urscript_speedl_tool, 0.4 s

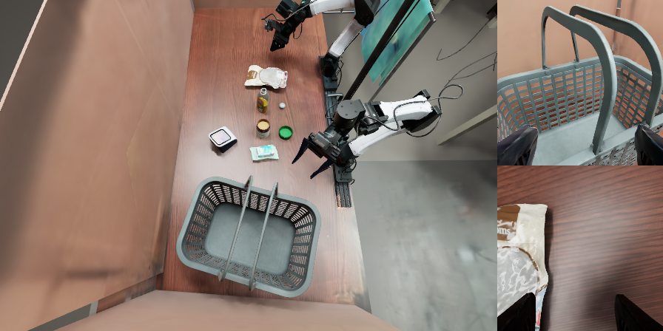R 116 948 1005, -51 86 2, 20 10 97, 51. L 154 664 238, -67 15 -73, -74 0 67, 59. Camera 1072, -1 94 35, 100 1 0

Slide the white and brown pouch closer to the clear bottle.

speedl(in_tool([-0.020, -0.020, 0.125, 0.20, -0.51, -0.15]), a=5) # right
rq_move(163) # right
speedl(in_tool([-0.002, 0.001, 0.003, 0.00, 0.00, 0.00]), a=5) # left
rq_move(102) # left
